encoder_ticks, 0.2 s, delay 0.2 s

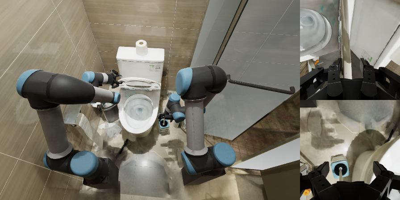R joints -173 -49 132 -167 -79 -171, 376 -124 456, -13 17 -98, 5 99 16, 85. L joints -195 -63 121 -191 -114 -104, 610 214 726, 48 -57 -67, 81 1 58, 38. Camera -186 43 1641, 55 -4 -84, -6 -100 0
79,1495,3546,153,1144,100,85,-175,1332,3428,-128,745,861,38

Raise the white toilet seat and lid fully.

77,1490,3493,255,1107,49,85,-168,1327,3339,21,740,856,38
